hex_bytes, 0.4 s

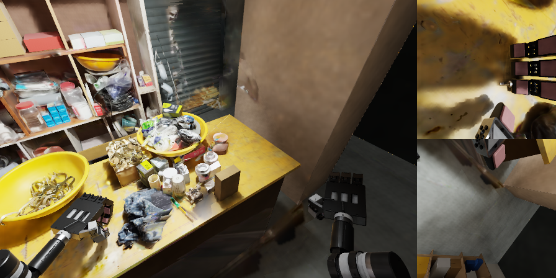R 458 671 418, -21 62 76, 97 6 21, 117, tips -37 85 167, 69 210 227, 67 239 202, 64 257 170. L -433 797 420, 80 52 31, 52 -35 -78, 44, tips -20 -100 155, -24 -142 157, -30 -163 133, -34 -182 108. Base. Camera 816, 0 62 78, 100 0 0

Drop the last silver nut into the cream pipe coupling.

8008008008008008000008008008008008008008008008008008008007678C37958EB87E761A508008008008008008008008008008008008008008007FD
